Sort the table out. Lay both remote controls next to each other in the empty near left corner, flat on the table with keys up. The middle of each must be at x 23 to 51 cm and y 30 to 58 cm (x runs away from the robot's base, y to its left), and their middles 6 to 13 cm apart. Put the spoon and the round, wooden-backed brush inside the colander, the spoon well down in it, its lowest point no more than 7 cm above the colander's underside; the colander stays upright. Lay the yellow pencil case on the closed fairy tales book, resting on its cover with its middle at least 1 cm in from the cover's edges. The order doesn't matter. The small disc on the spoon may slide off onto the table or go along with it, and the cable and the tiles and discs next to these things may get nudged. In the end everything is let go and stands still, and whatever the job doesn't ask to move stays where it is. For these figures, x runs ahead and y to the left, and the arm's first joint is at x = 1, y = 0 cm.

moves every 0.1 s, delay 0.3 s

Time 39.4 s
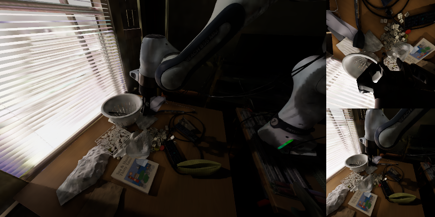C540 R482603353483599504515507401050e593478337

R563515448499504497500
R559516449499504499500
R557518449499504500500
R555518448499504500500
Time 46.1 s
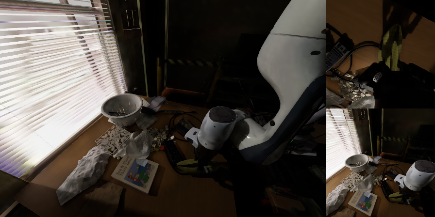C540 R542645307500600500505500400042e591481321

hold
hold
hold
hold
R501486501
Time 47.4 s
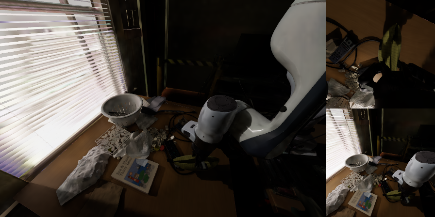C540 R532630307499600500500500400041e598475322

R403505488500514498490
R404508488500514497490
R405508489500514497490
R410507489499513497490
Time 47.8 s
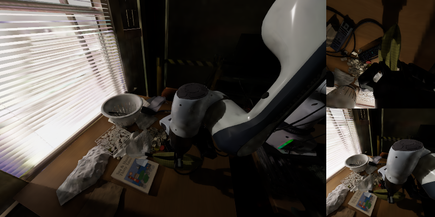C540 R508624304498600500487500401040e593480321

R415506490499513498490
R423508491499512498490
R429509492499511498490
R442518493499509498490
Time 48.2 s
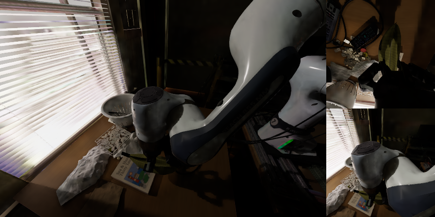C540 R484625301499600501476501403040e582493318

R452525495499507498490
R467529497499505498490
R476530498498504498490
R484523499498503498490
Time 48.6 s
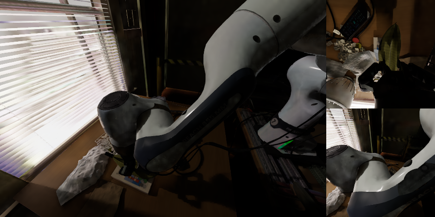C540 R468628299499600502468501405040e574506316

R488516499498503498490
R491507499498503499490
R493500499498503499490
R494497500498503499490
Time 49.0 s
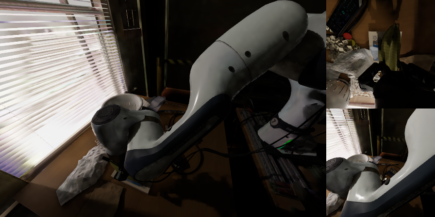C540 R464638299499600502467502406040e570516316

R494496500498503498490
R495497500498503498490
R495497500498503498490
R496498500498502499490
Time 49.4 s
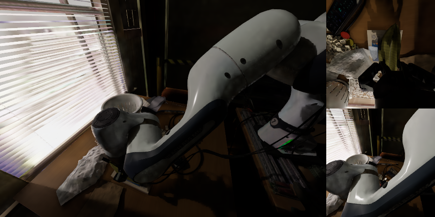C540 R464638299499600502467502406040e569518316

R497500500
R499501498
R500501498
R501500498
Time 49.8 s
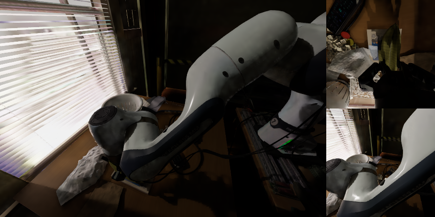C540 R462638299500600501465501406040e569519316

hold
hold
hold
hold
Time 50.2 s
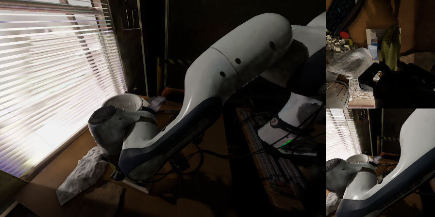C540 R462638299500600500465500406040e568520317

hold
R501499501500500500540
R501499501500500500540
R501499500500500500540
R501499500500500500532
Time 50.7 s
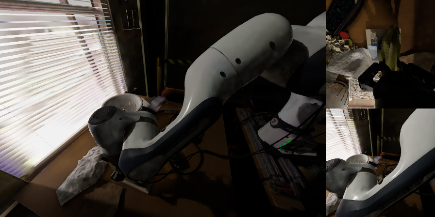C540 R462638299500600500465500406043e568520317

R501499500500500500524
R501499500500500500515
R501499500500500500507
hold
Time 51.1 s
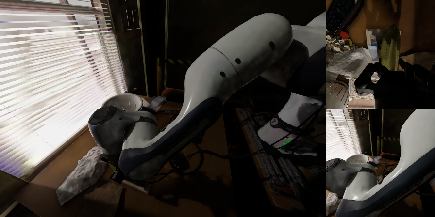C540 R462638299500600500465500406073e568520317

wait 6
R501488500
R501476501
R506458503500503499500
R512445506500505499500
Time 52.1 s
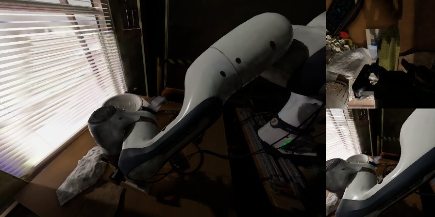C540 R462637299500600500465500406080e569518317

R529453515501515499500
R544467524501523499500
R556485531501529498500
R560497533501532499500
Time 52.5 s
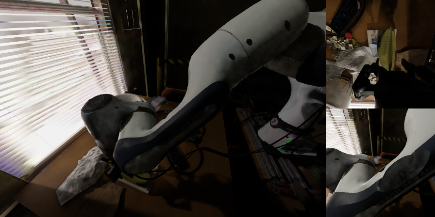C540 R462625299499600499460499408080e571511318

R561502533501533500500
R560503533502534501500
R561503533502533502500
R562503534501533502500
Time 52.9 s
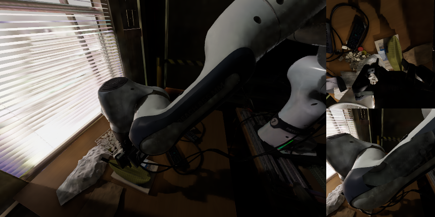C540 R478622309502600499431501428080e579496319

R561507533501528502500
R559511533501523502500
R552514529501515503500
R544517526501510503500
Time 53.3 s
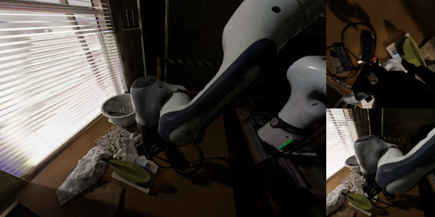C540 R494625317503600499413502450080e585488320

R534515521501505503500
R527514518501503503500
R517509515500501503500
R511506513
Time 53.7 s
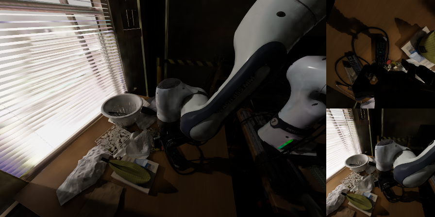C540 R509631325503600500408503462080e589483321

R503501510
R498498507500499503500
R494496504500498503500
R493495503499498503500
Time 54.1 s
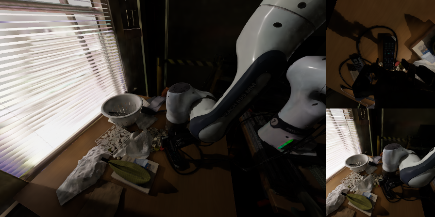C540 R516635328503600500407503464080e590482322

R493495503499498503500
R493496503499498503500
R494497503
R496498502
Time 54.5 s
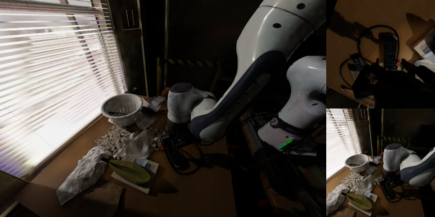C540 R516635329502600500407502464080e590482322

hold
hold
hold
hold
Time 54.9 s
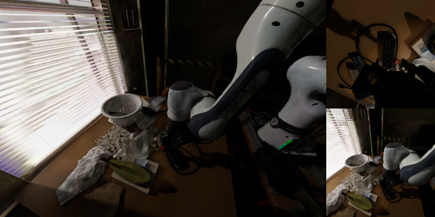C540 R514634329500600500407500463080e590482323

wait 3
R501511497501500500490
R502521493501500500490
R502530492501500499492
R501538493
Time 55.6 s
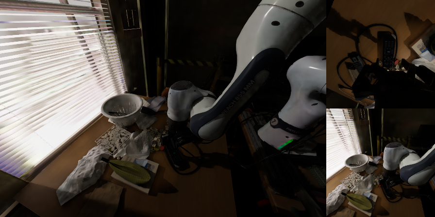C540 R514634329500600499407500462078e590482322

R498539497
R495538500
R492533502
R490529502
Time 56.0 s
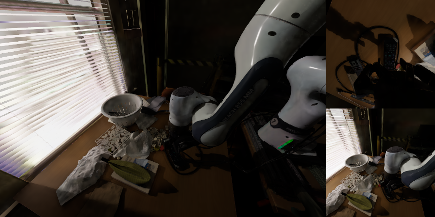C540 R517642326501600500407501462070e587485321

R489524502
R490521501
R490516500
R491513500
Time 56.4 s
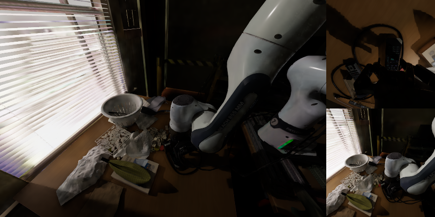C540 R517647327501600500407501463070e584489321

R491511500
R492510500
R492509500
R493509501
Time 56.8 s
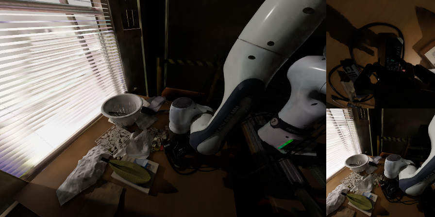C540 R517649327501600500407501463070e582491321

R495507501
R498504500
hold
hold
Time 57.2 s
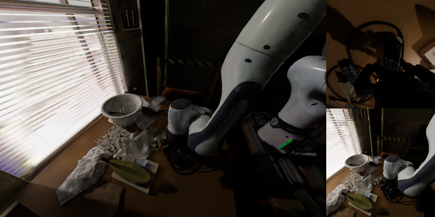C540 R515651327501600500407501463070e581493320

R501497499
R501497500
R501497500
R502498500
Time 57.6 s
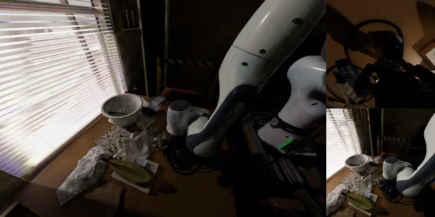C540 R514651327501600500407501463070e580493320

R501498500
R502498500
R502498500
R502498500
R502498500
R502498500
R502498500
R502498500
R502498500
R502498500
R502499500
R502499500
R502500500500500500460
R501500500500500500460
R501500500500500500460
R500500500500500500460
R500500500500500500460
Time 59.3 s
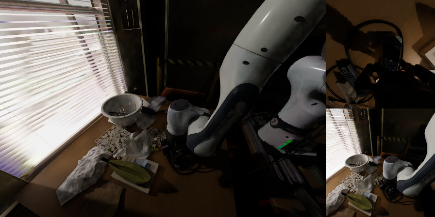C540 R515651327501600500407501463058e580493320

R500500500500500500460
R500500500500500500460
hold
hold
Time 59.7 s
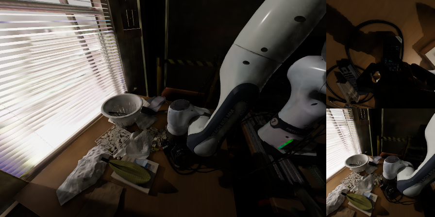C540 R515651327501600500407501462053e581492321

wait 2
R500487499
R500475499
R500464485500492500490
R502457472500485500490
R504466455501476500490
R506479445502470500490
R506492440503467500490
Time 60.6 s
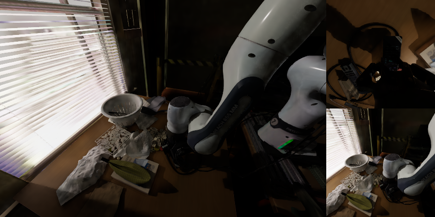C540 R514645323500600498409500458053e584489320

R505501437503465500490
R499505436502465499490
R491506435502466500490
R482508438502469500490
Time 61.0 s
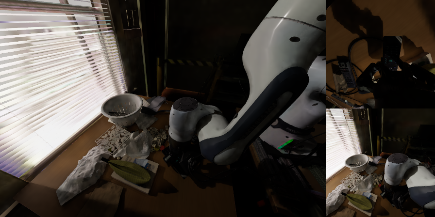C540 R517639302500600499430499429053e589485315

R476512441503472500490
R474516446503476500490
R472518450503479500490
R474525459503483501490
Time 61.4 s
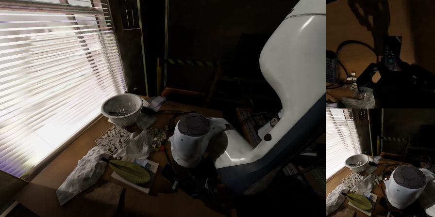C540 R516638285501600498452498412053e589487310

R476530467503486501490
R481534478503491500490
R485536486503494500490
R487532492503496500490
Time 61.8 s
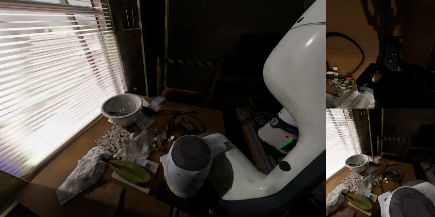C540 R512641272500600498469498405053e586492306

R489527495503497501490
R489520496502497501490
R490514496502498502490
R490511496502498502490
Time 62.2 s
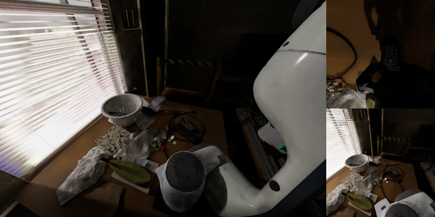C540 R511648269502600499472499404053e583498303

R490509496
R491509497
R491510497
R493510497
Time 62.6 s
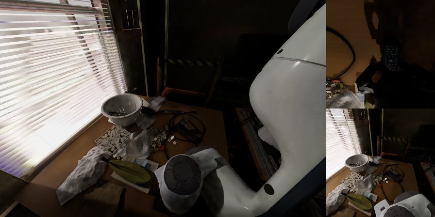C540 R510649269502600499473499404053e582500303

R495508498
R496505498
R498501499
hold
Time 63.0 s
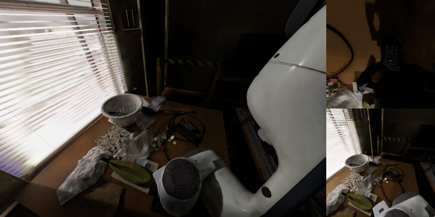C540 R509651268501600500475500403053e582501302

hold
hold
hold
hold
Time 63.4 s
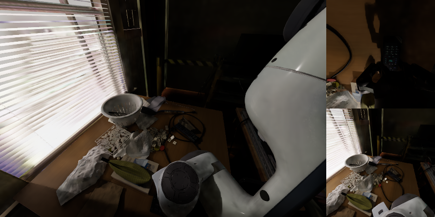C540 R508651268501600500475500403053e581502302

hold
hold
hold
hold
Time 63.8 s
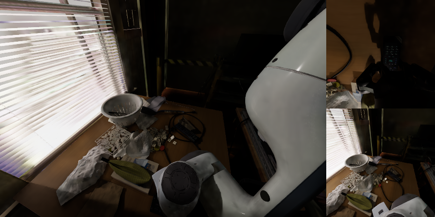C540 R508651268500600501474501403053e581502302

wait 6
R501500501500500500515
R501500501500500500515
R501500501500500500515
R501499501500500499509
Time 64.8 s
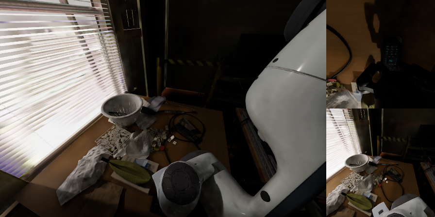C540 R508651268500600501474501403056e581502302

hold
R500498498
R500498498
R500498498
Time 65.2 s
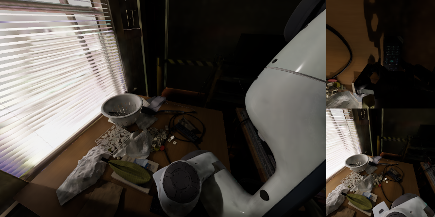C540 R508652268500600501474501403068e581502302

R500498498
R500498498
R500498498
R500498499
R501485499
R501471499
R509463517500503500500
R518460535500507500500
R531470561500512500500
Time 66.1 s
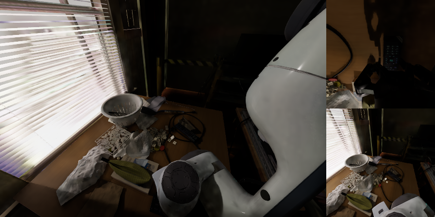C540 R507649268500600501474501403067e582500302

R541479580500515499500
R546486588499518500500
R547489590498519501500
R548489588498518502500
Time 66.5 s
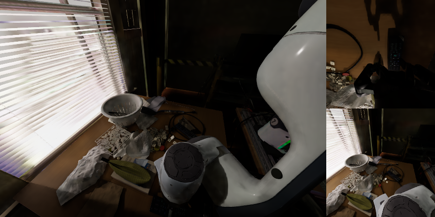C540 R513640283502600502465503406067e587490309

R547488586498518502500
R546486584498517503500
R544486584498517503500
R541486580498516503500
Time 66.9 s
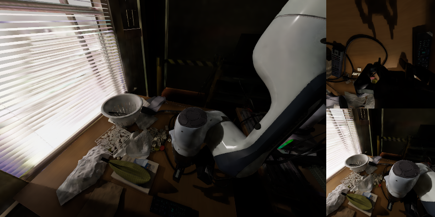C540 R523639307503600502450503414067e591483318

R539486576499515503500
R534487568499513503500
R530488560499512504500
R524490550499510504500
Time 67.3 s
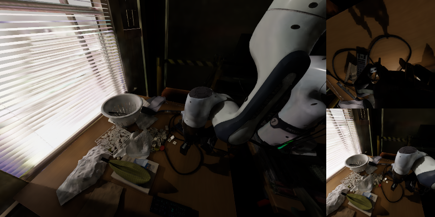C540 R535636331504600501436503423067e596476327

R520491543500508504500
R515493534500506503500
R512494527500505503500
R507495518500503503500
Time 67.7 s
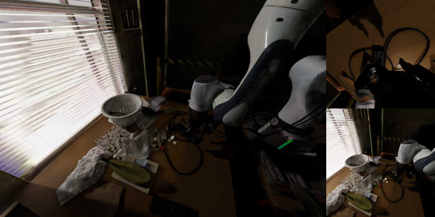C540 R543634347503600500427503431067e599473334

R504495511500502503500
R502496508500501504500
R501496506500500504500
R501496506500500503500
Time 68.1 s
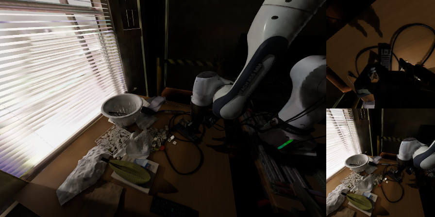C540 R545634353504600500425503434067e601472337

R501497506500500503500
R501497505
R501498504
R501499501
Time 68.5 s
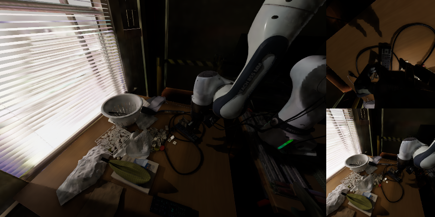C540 R545633353502600500425502434067e601472337

hold
R499500498
R499500498
hold
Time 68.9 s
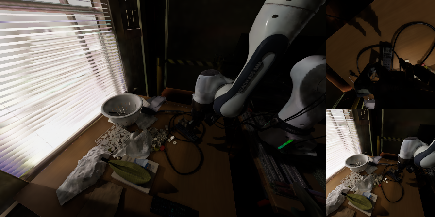C540 R546633355501600500425500434067e602471337

hold
hold
hold
R501511502500501500492
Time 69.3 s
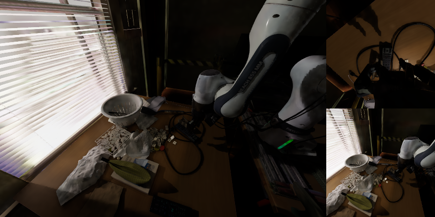C540 R546633354500600500425500434066e602472338

R502521503500502500492
R503531504501501500494
R503539505
R502540505
R499539504
R496534503
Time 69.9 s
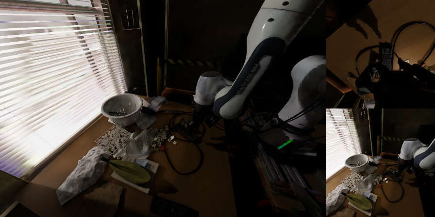C540 R547638354499600500424499435059e598474339

R494531503
R494526503
R494523503
R494518502
